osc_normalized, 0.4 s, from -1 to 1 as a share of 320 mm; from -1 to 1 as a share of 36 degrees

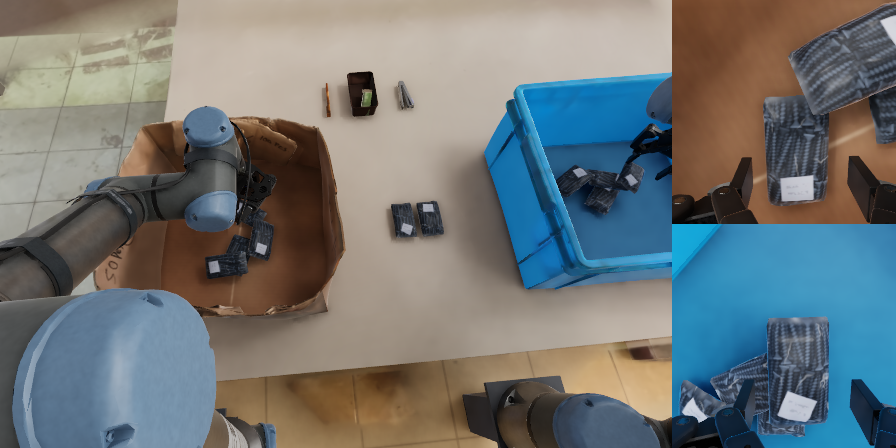R 511 -730 109, -1 2 -100, -69 -72 -1, 66. L 510 230 50, 1 2 -100, -84 55 1, 65. Camera 119 55 835, 39 -5 -92, -9 -100 2

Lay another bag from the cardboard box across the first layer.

[0.000, 0.000, 0.000, 0.000, 0.000, 0.000, -0.50, 0.001, 0.001, -0.065, 0.001, 0.008, 0.000, -0.49]
